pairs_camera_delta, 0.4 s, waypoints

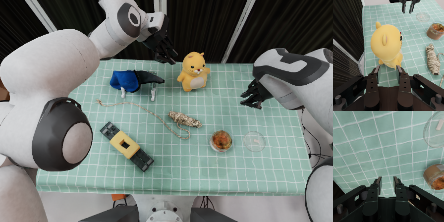R 322 -50 806, -32 25 91, -21 92 -33, 26. L 25 -221 809, 63 40 67, -20 91 -36, 34. Camera 845, 0 -36 -93

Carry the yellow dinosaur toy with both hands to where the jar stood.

R: position x=-42 y=-81 z=+20 rotation rx=+1.8 ry=-14.1 rz=+4.4 grip=-1 | L: position x=+0 y=+0 z=+0 rotation rx=+0.0 ry=+0.1 rz=+0.0 grip=+1
